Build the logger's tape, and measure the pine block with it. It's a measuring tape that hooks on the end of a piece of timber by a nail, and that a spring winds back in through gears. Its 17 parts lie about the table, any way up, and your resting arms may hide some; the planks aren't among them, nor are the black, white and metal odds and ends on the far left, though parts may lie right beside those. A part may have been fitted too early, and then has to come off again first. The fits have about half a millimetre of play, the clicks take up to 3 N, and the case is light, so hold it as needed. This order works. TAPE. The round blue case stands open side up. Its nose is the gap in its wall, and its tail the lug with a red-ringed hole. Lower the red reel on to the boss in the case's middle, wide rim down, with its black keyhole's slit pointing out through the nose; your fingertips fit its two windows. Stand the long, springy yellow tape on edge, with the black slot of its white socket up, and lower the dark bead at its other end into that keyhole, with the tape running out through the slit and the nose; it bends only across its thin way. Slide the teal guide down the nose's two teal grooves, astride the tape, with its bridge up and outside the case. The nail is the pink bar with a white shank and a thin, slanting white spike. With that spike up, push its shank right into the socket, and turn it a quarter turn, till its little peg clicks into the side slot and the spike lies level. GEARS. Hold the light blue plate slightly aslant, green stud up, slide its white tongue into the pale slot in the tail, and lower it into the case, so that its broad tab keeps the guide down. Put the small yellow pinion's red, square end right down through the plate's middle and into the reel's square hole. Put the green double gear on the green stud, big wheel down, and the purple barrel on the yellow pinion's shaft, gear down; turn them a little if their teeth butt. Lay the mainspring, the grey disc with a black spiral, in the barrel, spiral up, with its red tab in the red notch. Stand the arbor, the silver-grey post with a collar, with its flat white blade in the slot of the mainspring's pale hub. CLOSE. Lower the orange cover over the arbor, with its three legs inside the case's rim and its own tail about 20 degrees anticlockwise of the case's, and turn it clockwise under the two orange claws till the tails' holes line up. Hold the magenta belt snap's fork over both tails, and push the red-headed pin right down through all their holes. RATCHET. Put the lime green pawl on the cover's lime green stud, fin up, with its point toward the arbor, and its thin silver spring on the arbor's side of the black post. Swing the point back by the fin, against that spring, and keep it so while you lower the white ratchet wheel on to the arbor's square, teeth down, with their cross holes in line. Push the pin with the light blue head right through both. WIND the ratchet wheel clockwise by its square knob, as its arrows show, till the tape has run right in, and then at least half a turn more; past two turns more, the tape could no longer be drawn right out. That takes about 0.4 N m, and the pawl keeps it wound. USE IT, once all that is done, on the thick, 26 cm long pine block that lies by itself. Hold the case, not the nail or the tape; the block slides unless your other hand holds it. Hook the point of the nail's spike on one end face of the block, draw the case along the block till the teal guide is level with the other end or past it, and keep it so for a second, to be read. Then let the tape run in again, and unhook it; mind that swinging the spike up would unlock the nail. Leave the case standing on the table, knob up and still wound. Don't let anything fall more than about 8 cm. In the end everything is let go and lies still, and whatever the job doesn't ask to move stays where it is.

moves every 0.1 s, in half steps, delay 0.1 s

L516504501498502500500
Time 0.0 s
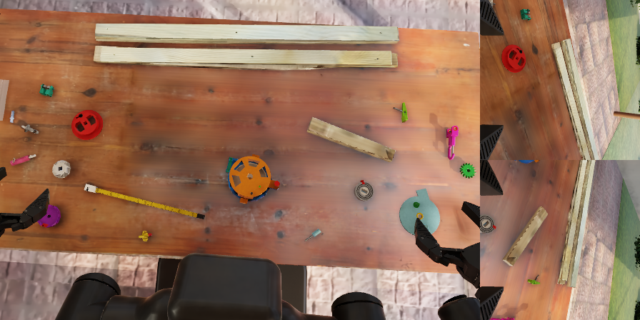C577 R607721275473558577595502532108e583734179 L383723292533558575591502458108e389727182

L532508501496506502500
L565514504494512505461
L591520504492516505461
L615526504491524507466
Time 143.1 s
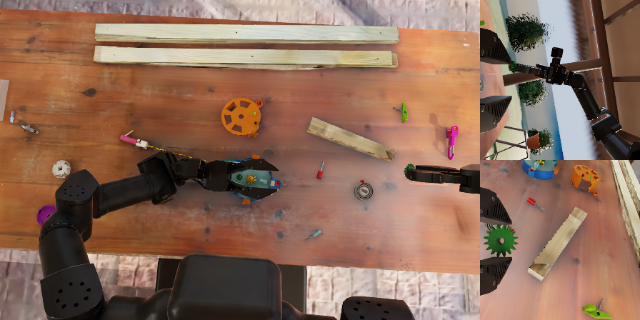C577 R609756300433570524574561529043e625671215 L524748293597480491494518402043e405728267

R373482475502498548490e500488496
R373486473502498546490
R369484475502498548490
R370482477502498548490
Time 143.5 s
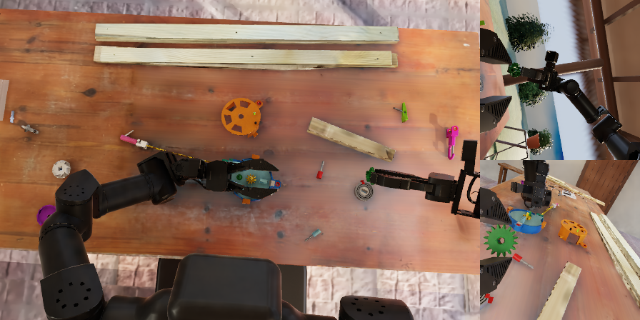C577 R581751297412541526547582531043e625670214 L524748293597480491494518402043e405728267

R367482475500498550490
R367480475502498550490
R368480477502498548490
R380486484501498534490
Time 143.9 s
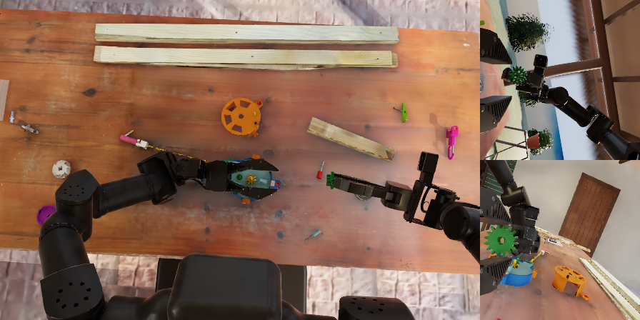C577 R554747293404507526515593534043e625678216 L524748293597480491494518402043e405728267

R395490491500498522490
R428492498501500510490
R452496500
R478496502
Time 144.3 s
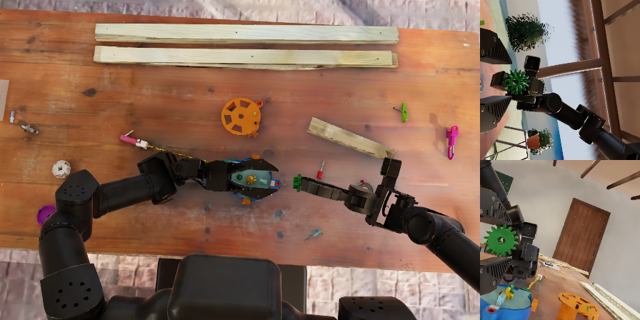C577 R535746291404494525503594534043e624687218 L524748293597480491494518402043e405728267

R492494501
R500496502
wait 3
L504498498508498501500
L508494495516498505500
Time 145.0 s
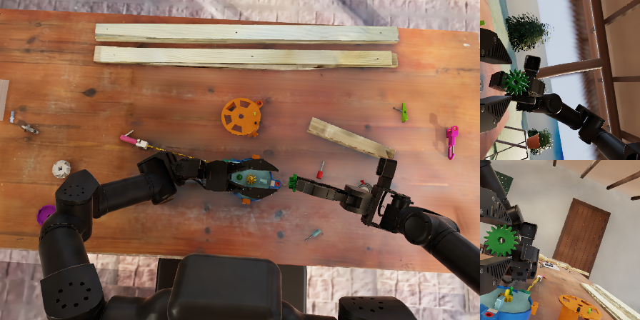C577 R533745291404493525502594534043e624687218 L525748293598480490494519402043e405728268

L516484499525498506500
L526480500533498507500
L528482500520498502500
L528484504
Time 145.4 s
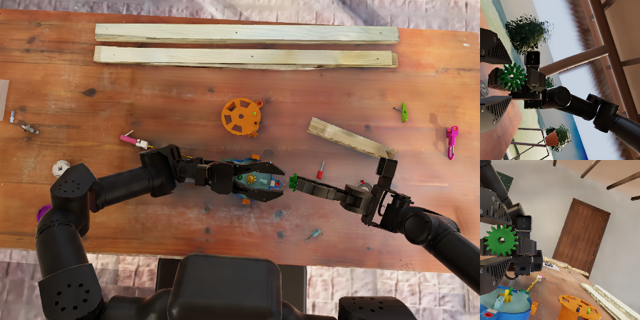C577 R534745292404493525502594534043e624687218 L529746291598486489494536407043e404725270

L522496498
L510496499
L504498502500500502460
L502498502500500500460
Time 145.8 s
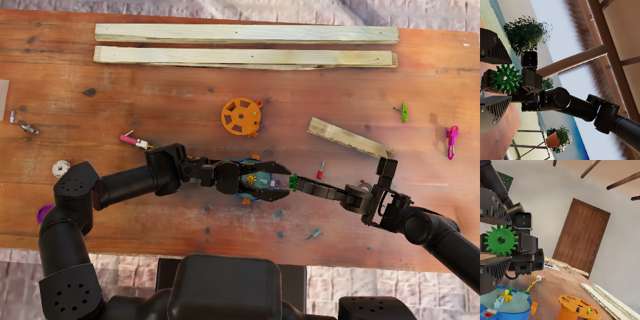C577 R534745292404493525502594534043e624687218 L532745291598486489494537407038e406725271

L500496502500500500467
L500498500500500500473
L500498500500500500473
L500500500500500500473
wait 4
R500500500500500500517
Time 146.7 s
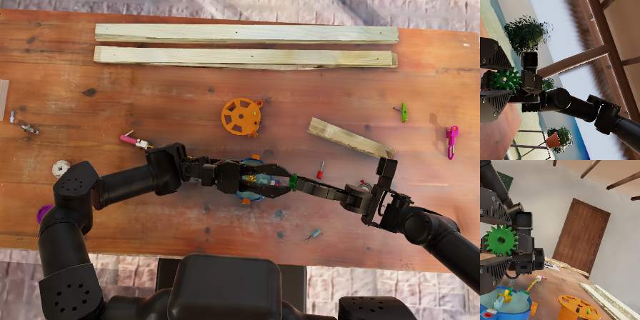C577 R533745292404493525502594534043e624687218 L532745291598487489495537407028e406725271

R500500500500500500517
R500500500500500500515
R500500500500500500506
hold
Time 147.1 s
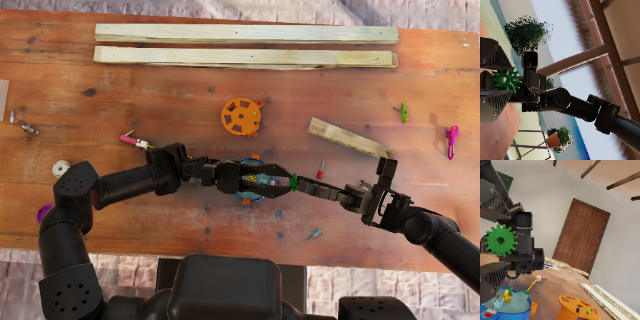C577 R533745292404493525502594534058e624687218 L532745291598487489495537407028e406725271

hold
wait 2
R518500498 L484498501
R534500497 L468500503
R550508500511490485500 L453508508494498521490
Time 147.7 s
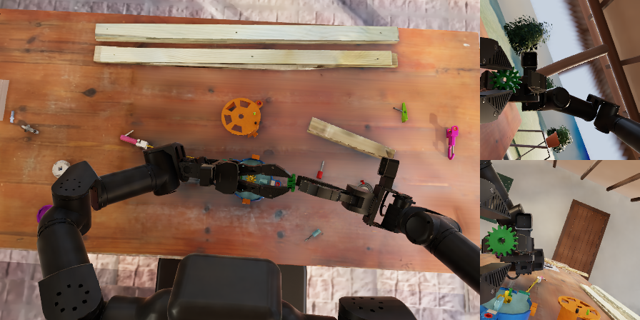C577 R536745291404493525502594534059e624686218 L530745291598486489494537407028e403723271

R554510499523480470500 L447516509485498539490
R545504512535474459500 L451508508484498552490
R529504512536470455500 L464512503483500560490
R521500514538470453500 L466506503487502561490
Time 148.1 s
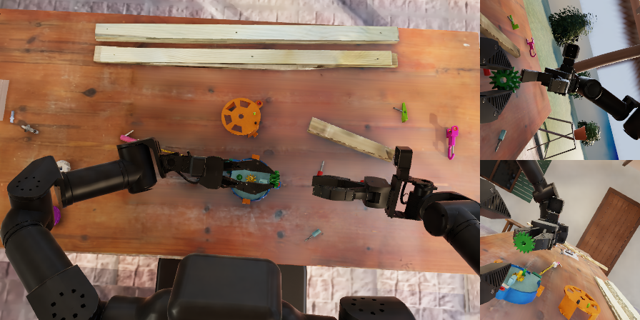C577 R545748290401513509516584551059e625682218 L520750294598518491487523403028e389709271

R521500512540470452500 L466508503491502561490
R519500510540468454500 L464510507493502563490
R519502510538468455500 L465512509498502564490
R517500511538468453500 L467512513504502564490
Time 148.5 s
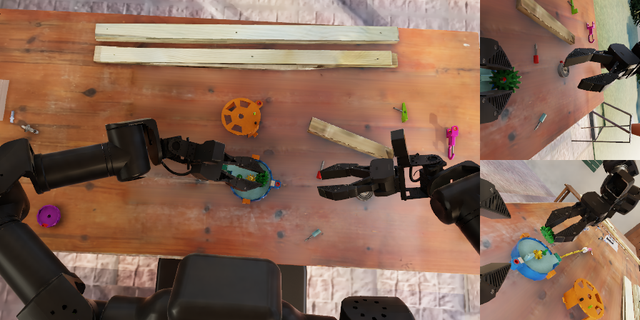C577 R550750292412546495527558577059e625679219 L511755296579560488480506402028e386691275

R517500511538468453500 L465510513506504564490
R517500511538468455500 L463510515510502563490
R519502510538468455500 L464512519514500563490
R517502509536470457500 L469522517515498557490
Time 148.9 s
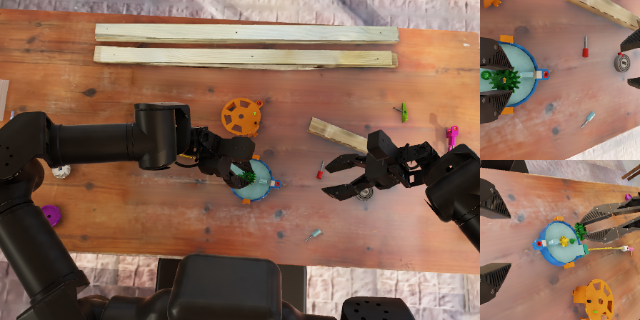C577 R555752294435576494521526594059e625676219 L503759298542590490478499402028e400676286

R513502507533472461500 L473530516516498549490
R508500503522480472500 L485534509508498525490
R504498502515488483500 L496534504503498508490
R502498500507494491500 L496524500
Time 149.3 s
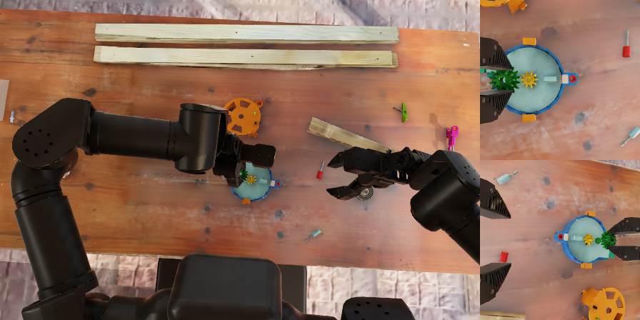C577 R558752296456590501508502600059e625674218 L498765300516599499479502402028e416669292

L500510496
hold
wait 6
L500504502498502500490
L500510502
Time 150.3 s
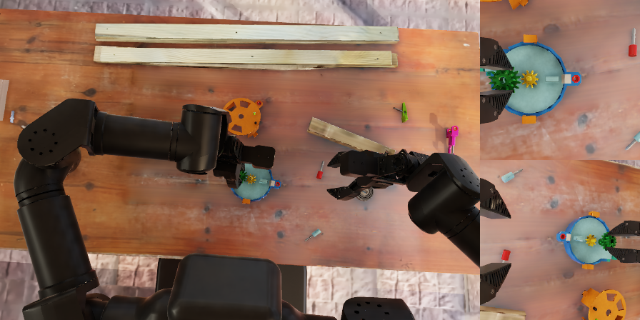C577 R558752296459591503506500600059e625674218 L498767300515599498479501402028e417671292

L496514502
L498514500
L498512500
L500510498
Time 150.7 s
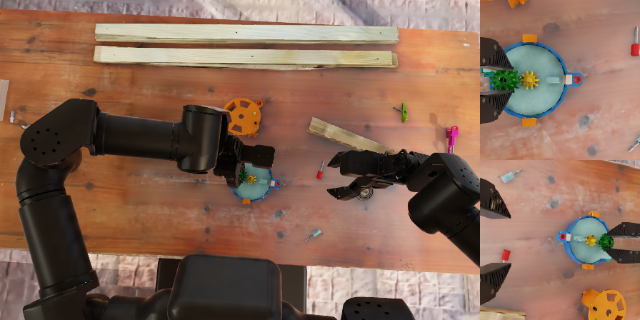C577 R558752296459591503506500600059e625674218 L498769300515599497479501402028e417672292

L500506500
hold
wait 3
L498508500500502500490
L498516500
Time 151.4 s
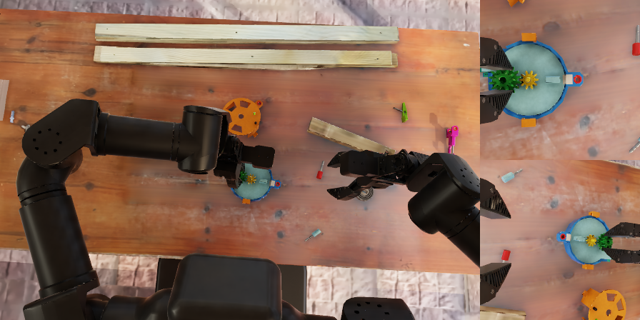C577 R558752296459591503506500600059e625674218 L498770300515599497479501402028e417673292

L498512500
L498504500
hold
hold
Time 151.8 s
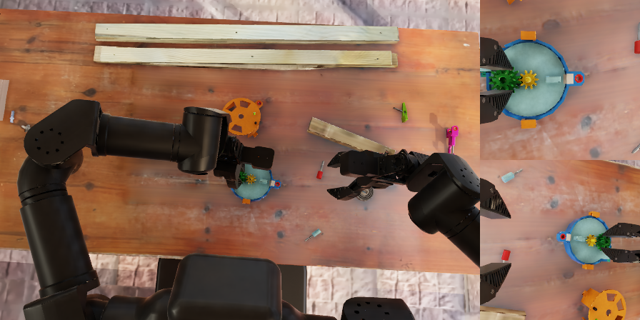C577 R558752296459591503506500600059e625674218 L498772300515599497478501402028e417673292

hold
L500504500
L500508500
L500508500
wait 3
L500502500500500500514
L500502500500500500512
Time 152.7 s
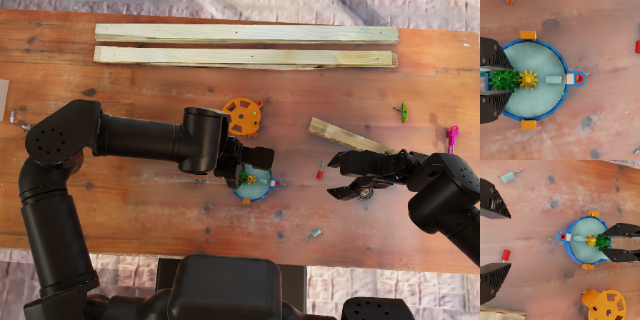C577 R558752296459591503506500600059e625674218 L498773300515599497478501402028e417674293

L498502498500500500510
hold
hold
hold
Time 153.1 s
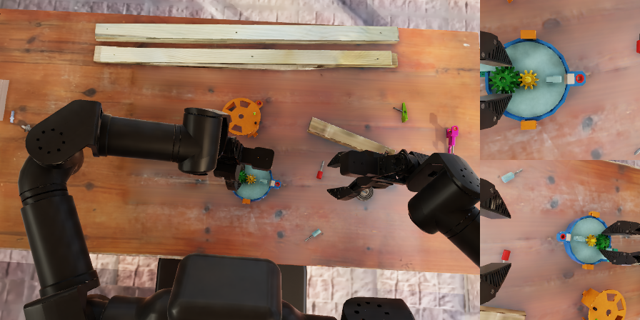C577 R558752296459591503506500600059e625674218 L498773300515599497478501402038e417674292

hold
L500482500
L498464500
L457464494502490498540
L416474483502482498540
L385488474500478498537
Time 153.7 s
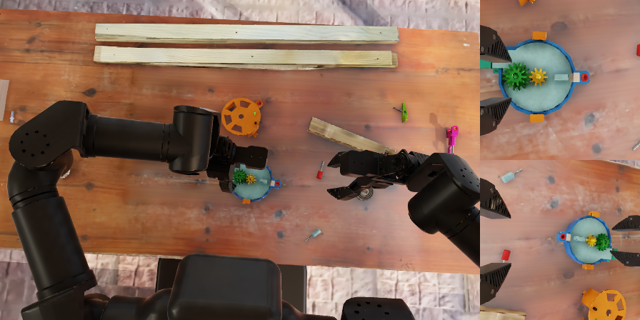C577 R558752296459591503506500600059e625674218 L491768299516599498483501401057e410672290

L379492472500476496520
L373500471500474496509
L373502469500474498500
L373504467500474498500
